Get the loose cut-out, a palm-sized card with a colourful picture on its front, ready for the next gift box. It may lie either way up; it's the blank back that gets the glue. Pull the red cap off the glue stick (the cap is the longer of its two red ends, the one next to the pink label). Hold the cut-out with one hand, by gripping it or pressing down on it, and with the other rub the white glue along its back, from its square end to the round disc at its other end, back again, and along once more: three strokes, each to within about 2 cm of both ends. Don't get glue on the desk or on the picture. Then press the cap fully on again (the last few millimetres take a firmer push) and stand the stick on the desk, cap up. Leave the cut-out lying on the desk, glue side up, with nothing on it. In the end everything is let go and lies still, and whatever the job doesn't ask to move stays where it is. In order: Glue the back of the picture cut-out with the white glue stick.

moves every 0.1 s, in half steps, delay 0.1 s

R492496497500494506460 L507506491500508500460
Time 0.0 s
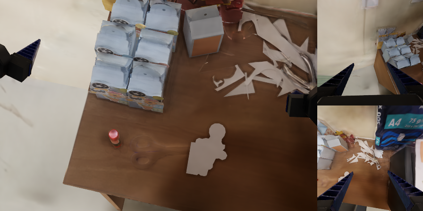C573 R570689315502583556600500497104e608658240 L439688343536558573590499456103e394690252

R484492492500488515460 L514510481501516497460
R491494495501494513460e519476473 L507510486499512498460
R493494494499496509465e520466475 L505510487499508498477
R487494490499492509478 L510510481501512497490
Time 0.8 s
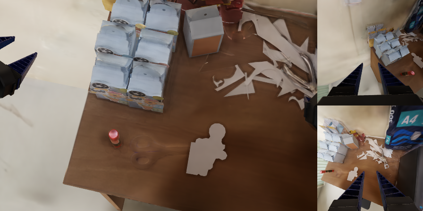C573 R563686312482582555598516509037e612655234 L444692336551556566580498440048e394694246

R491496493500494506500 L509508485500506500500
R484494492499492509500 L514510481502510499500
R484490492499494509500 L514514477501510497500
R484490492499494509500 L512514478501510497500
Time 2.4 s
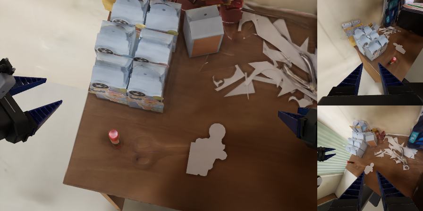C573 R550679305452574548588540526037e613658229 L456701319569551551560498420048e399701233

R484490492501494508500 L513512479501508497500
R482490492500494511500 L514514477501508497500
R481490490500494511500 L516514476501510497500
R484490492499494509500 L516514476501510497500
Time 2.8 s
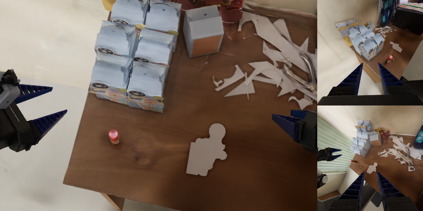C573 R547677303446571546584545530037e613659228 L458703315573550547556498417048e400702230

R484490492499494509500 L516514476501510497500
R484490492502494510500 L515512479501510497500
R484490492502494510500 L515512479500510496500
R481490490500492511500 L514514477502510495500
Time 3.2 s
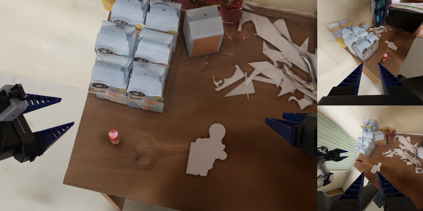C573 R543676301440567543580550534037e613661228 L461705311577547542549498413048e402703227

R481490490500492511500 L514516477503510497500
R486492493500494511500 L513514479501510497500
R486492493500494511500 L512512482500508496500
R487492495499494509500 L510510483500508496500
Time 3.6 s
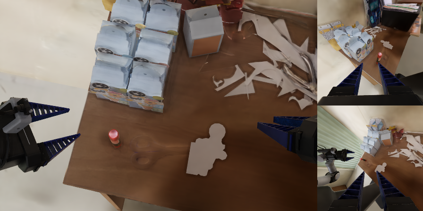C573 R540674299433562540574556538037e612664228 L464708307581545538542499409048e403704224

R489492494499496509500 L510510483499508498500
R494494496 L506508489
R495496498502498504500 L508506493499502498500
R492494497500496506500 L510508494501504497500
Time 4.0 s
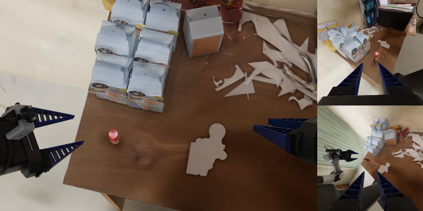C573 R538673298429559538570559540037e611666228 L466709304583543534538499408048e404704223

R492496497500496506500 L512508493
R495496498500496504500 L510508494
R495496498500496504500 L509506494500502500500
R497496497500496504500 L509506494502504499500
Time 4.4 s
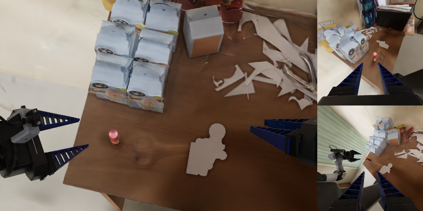C573 R536672298425556536567561542037e611667228 L468710303584542533537499407048e406705222

R497498497 L507506495
R497498497500498504500 L507506495499502498500
R497498497 L507506495
R497498499500498504500 L507506495499502498500
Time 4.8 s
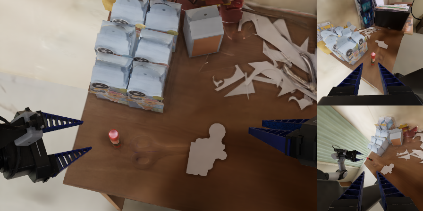C573 R535671297423554534564563544037e610668229 L469711302585542531535500406048e406706221

R495496498500498506500 L507506497
R495496498500498504500 L507506497499502498500
R497496497500496504500 L507506495
R497496497 L507504495502502499500
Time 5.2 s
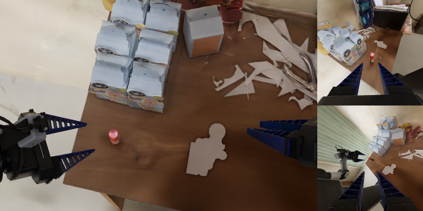C573 R535671296421552533561565545037e610669229 L471712301586541530533499406048e407706221

R496498500500498504500 L509504494
R495498498 L507504497500502500500
L504504498
hold
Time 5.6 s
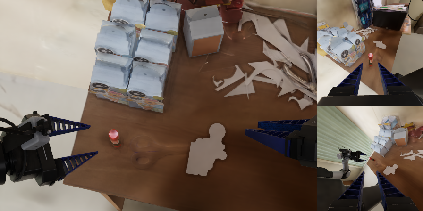C573 R534671296420550532560566545037e609670229 L472713301587541529532500405048e408706220

hold
hold
L515506505
L530510509
L537510511
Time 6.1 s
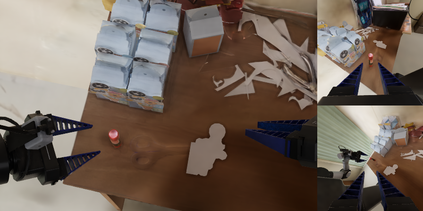C573 R534671296420550532559566545037e609670229 L473714301586541529532500405048e408707221

L532510509
L525506507
L517506506e496498506
L516506507e491496504
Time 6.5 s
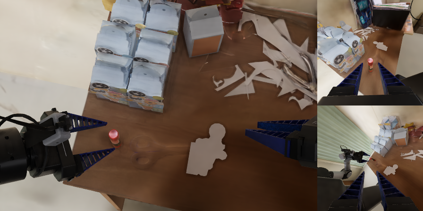C573 R534670296419550532559566545037e609670229 L480716303587541529532500405048e411708223

L512508504
L510506503
L510504503
L510504504
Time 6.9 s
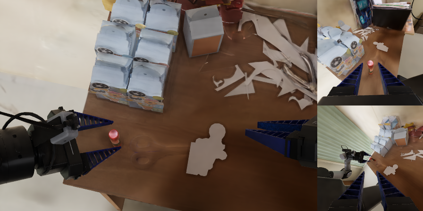C573 R534670296419550532559566545037e609670229 L482717304587541529532500405048e411708224

L510504504
L508504503e491496504
L505502502e488494503
hold
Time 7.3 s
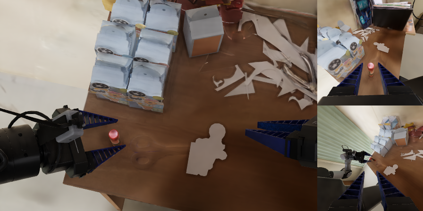C573 R534670296419550532559566545037e609670229 L484718305587541529532500405048e411708224

hold
hold
hold
L499500498499500498460
L499500498500500500460
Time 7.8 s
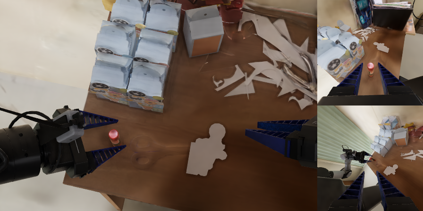C573 R534670296419550532559566545037e609670229 L484718305587541529532500405048e410708224

L498500501500500500466
L500500500500500500483
L500500500500500500483
L500500500500500500483
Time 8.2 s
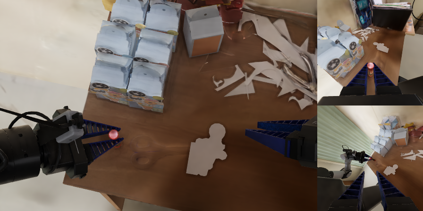C573 R534670296419550532559566545037e609670229 L484718304587540529532500405017e410708224

L501488502
L503476501
L504468500
L504468500
R500502500 L503472501
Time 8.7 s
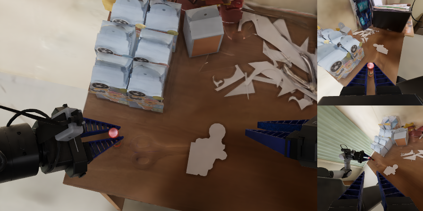C573 R534670296419550532559566545037e609670229 L484714304587541529532499405017e409707226

R498502501 L509472501488496496490e489494520
R496502502 L513470501473490492490e492494527
R497502503 L517474500470488491490
R497504503 L515480500470488491490
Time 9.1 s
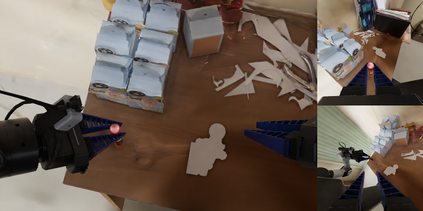C573 R533671296419550532559567545037e609670229 L486709305587541528537485408017e407706231

R497502503 L515484500468488491490
R496502502 L515486500468488489490
R496502502 L518486501468488491490
R496504502 L518488501468486491490
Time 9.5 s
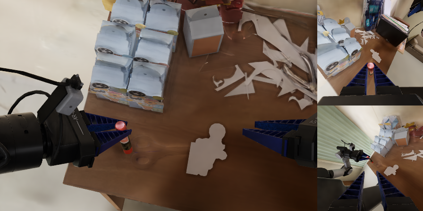C573 R533671296419550532559567545037e609671229 L489706305587542527544460420017e409707235

R497504503 L518486501468486491490
R497504503 L519486499468488489490
R497502503 L522484500468488491490
R496502502 L522486500467486492490
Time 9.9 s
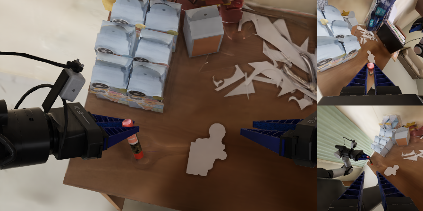C573 R532671297419550532559567545037e609671229 L492703305587543526549439438017e411707239

R494504502 L520484501468486491490
R494504502 L522484500468488491490
R497504503 L522484502468488491490
R497502503 L520484502468486491490
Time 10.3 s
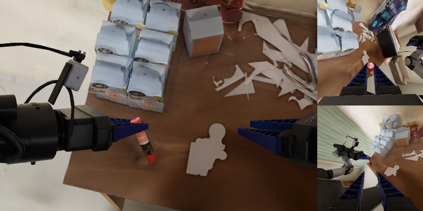C573 R531672297419550532559567545037e609671230 L496701305587544524550423461017e413707244

R497502503 L520484501468486491490
R497502503 L522484500468486491490
R496504502 L522484500467486492490
R496504502 L522484500467488492490
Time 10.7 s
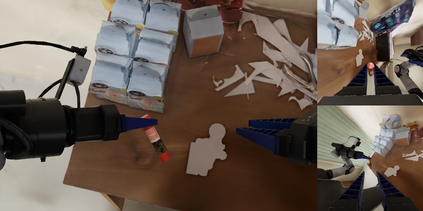C573 R531672297419550532559567545037e608671230 L500698305587544523548413488017e417707248

R496504502 L520486502469486493490
R497504503 L520486502467486494490
R497504503 L521484498467488494490
R497502503 L520484501469486493490
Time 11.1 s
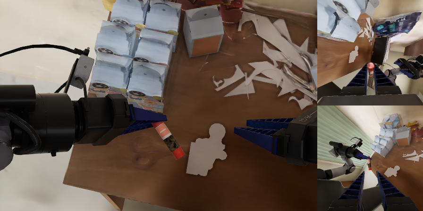C573 R530673297419550532559567545037e608672230 L503695306586546521543411516017e420707252

L513490501483492496490e494494511
R498502501 L513492499483492496490e489492511
R496502502 L514492498472488494490
R496502502 L513490499481492495490
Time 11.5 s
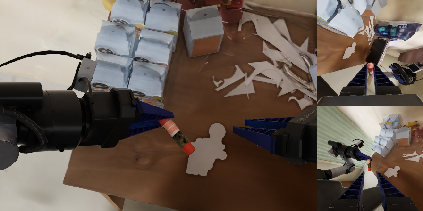C573 R530673298419550532559567545037e608672230 L506693306586546520538414535017e420706255

R498502501 L511492500483494496490
R498502501 L512492502477490496490
R496502502 L512490502480490498490
R496502502 L511490500481492497490e496492510
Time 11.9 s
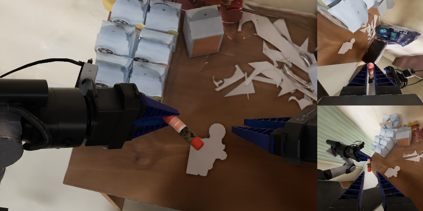C573 R529673298419550532559567545037e608672231 L508691306586547519532420551017e422706257

L512492497481492495490e493492509
R498502501 L510494498481492497490
L508494499488494496490
R498502501 L507494501488494496490
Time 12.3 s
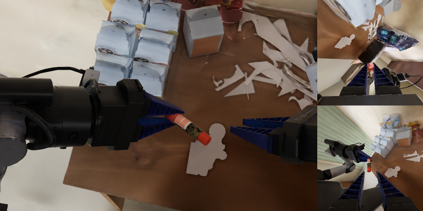C573 R529674298419550532559567545037e608672231 L510690306586547518526427563017e422705259

L509494501481492497490
R498502501 L509494501482492499490
R498500501 L508494499486494497490e495494509
R496500502 L508494499483494496490e494494507
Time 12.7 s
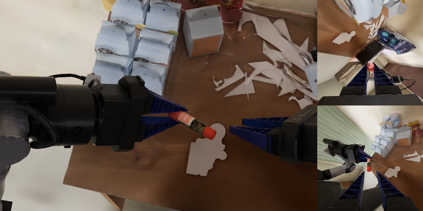C573 R529674298419550532559567545037e608672231 L511689306586547518521435573017e424705260

R496502502 L508496499480492498490
L508494499480490498490
L506496500488494498490
R498502501 L506494498486494497490
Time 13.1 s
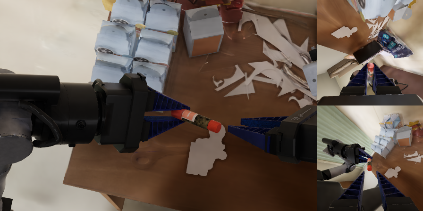C573 R528674298419550532559566546037e607672231 L512688306586548517514445582017e424704262

R498502501 L508494499477490496490
R498502501 L509494501479490496490e497494508
L504496500490496497490e491494506
hold
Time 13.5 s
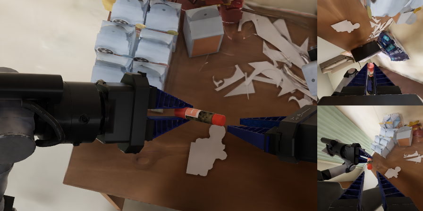C573 R528674298419550532559567545037e607672231 L514687306586548516508457590017e425704262

hold
hold
R489506505
R479510506498496501500
R484506502
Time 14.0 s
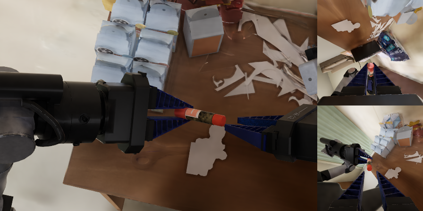C573 R526675299419550531559567546037e607673232 L514687306586548516508457590017e424703263

R487508505
R483512507
R481512506
R483510505
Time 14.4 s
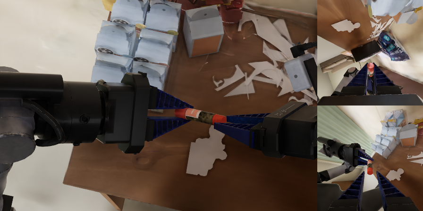C573 R523677300419550530558567546037e605674234 L514687306586548516508457590017e424703263

R489506505
R491506504
R489506505
R488508503
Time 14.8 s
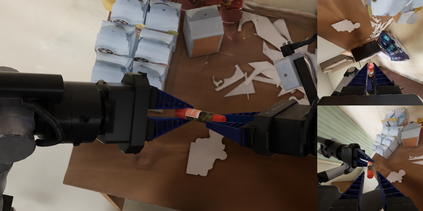C573 R520679301419550530558567546037e604675236 L514687306586548515508457590017e424703263

R488506503
R489506505
R491504504
R493504503
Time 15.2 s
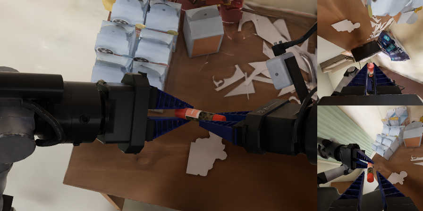C573 R518680302419550530558567546037e603676236 L514687306586548515508457590017e424703263

R494504502
R494504502
R494504502
R494504502
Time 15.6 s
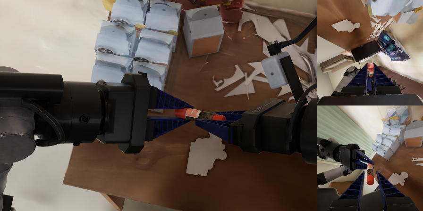C573 R517681302419550530558567546037e602676237 L514687306586548515508457590017e424703263

R493504503
R493504503
R493502503
R494502502
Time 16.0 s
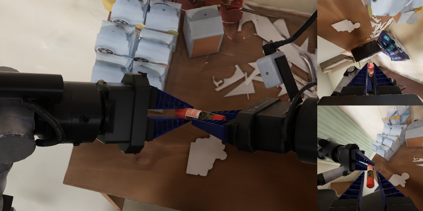C573 R516682303419550530558567546037e602677238 L514687306586548515508457590017e424703263

R494504502
R493504503
R493504503
hold
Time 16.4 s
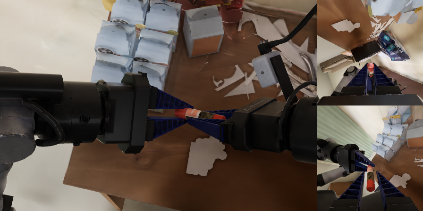C573 R514682303419550530558567546037e601677238 L514687306586548515508457590017e424703263

hold
hold
hold
R502500499500502500464
R502498499500502500464
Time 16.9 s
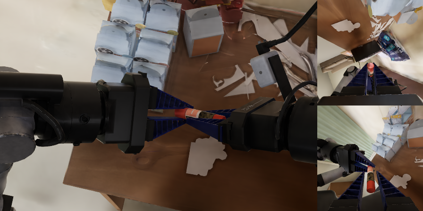C573 R514683303419550530558567546030e601677239 L514687306586548515508457590017e424703263

R502500499502500499478
R502498499500500500484
R502498499500500500484
R502498499500500500484
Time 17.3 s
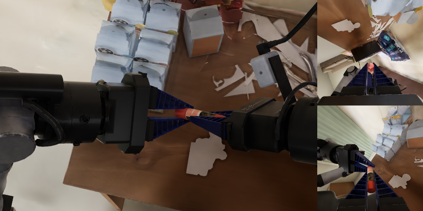C573 R514683303419550530559567546018e601677238 L514687306586548515508457590018e424703263

R504498498 L498502501
R507496497 L496502502
R511494495 L493504503
R513492495 L489508505
R515492494 L489508505
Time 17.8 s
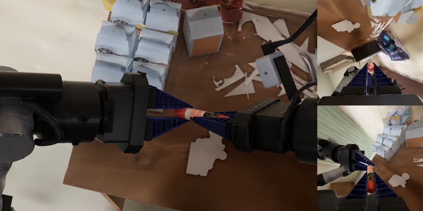C573 R516681303419550530559567546018e602676238 L513687306586548515508456590018e424703262

R517490493 L489508505
R518502491498498496490 L493516503499498503490
R519514488496496491490 L494526502500496506490
R514514492497498493490 L498520501e489500494
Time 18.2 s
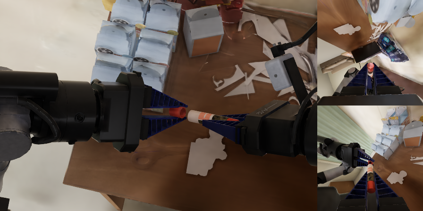C573 R518680301419551530559566546018e603675236 L511689307586549516508457590018e423704261

R504518494496496491490 L503518497499498507490
R501528491494494485490 L506524498497494510490
R501530493492492481490 L509526496500494511490
R502528495493494483490 L509522494500496511490
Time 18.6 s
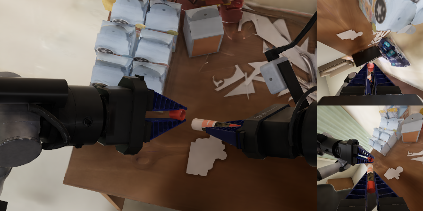C573 R520685299423559524563563546018e603673238 L512695308581555519507458590018e422704261

R503528497494494485490 L509522494499496509490
R502530495495494487490 L509522496499496509490
R502530495495494487490 L509524494499496509490
R501532493494494485490 L509522494499496509490
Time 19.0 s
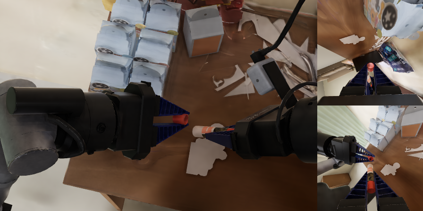C573 R521690298429568519567558546018e602670242 L513701307576561522507459591018e423704261

R500528494495496487490 L509520494499498507490e495496504
R500526494495496489490 L509520496500498506490e493496505
R501528493495494489490 L506524500501496508490
R501530493495494487490 L509524496499496509490
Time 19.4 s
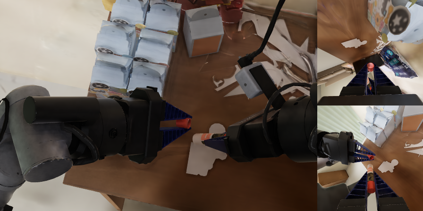C573 R521696296434574514570554547018e601669245 L514706307571566524507460591018e423703262

R501532493495494487490 L509522494499496509490
R501532493493494488490 L510522494500496506490
R501532493493494488490 L511524495500496506490
R500530496495494487490 L509526494499496509490
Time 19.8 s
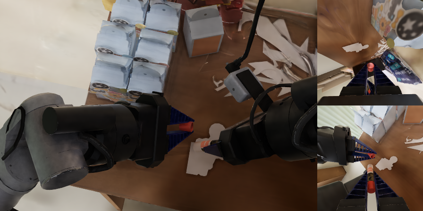C573 R521702295441580508573549547018e599669248 L515711307566570526506460592018e424704262

R501530493495492487490e494480517 L507526495497496510490e502494510
R501530493495492487490e494478517 L509524496499496509490e501494513
R504528494495496487490 L508522499501496508490
R502528495495494487490 L509522496499496509490
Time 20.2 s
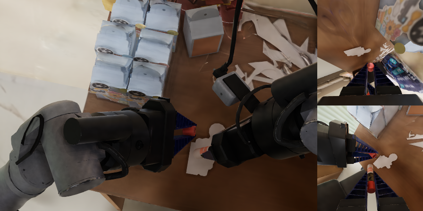C573 R521708293448585502575545549018e597666251 L517717306560575528505461592018e425703263

R502528495494494485490 L507522497499496509490
R502526495495494487490 L507520497499496507490
R502522495494494490490e492478516 L507518497499496507490
R502520495494494490490e493474516 L507516497500496506490e500490515
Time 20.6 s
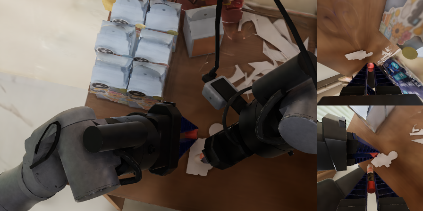C573 R522713292455589497576541550018e594666254 L518721306555578529505462592018e428704264

R504516498496496491490 L506512498e493488516
R499514498498498494490 L502510499502500504490
R502516499 L503510501
R502516499498498496490 L504510500499498503490
